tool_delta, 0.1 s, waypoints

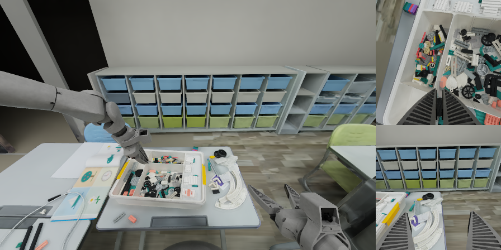R 282 453 287, -1 38 92, 100 0 1, 119. L -221 548 499, 20 96 22, 19 18 -96, 10. Base. Camera 666, 0 55 84, 100 0 0

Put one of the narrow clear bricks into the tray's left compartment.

R500500501500500500500 L469464500496499509495 B500500500
